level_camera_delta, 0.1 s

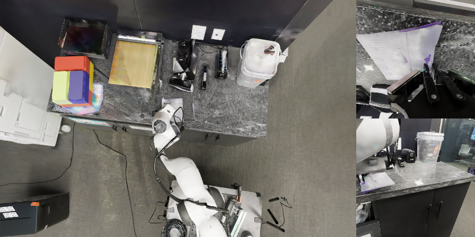R -78 1415 350, -1 89 46, -100 0 -3, 8. Camera 1436, 1 98 20, 100 -1 0

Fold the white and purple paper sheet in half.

R491493506503499501492
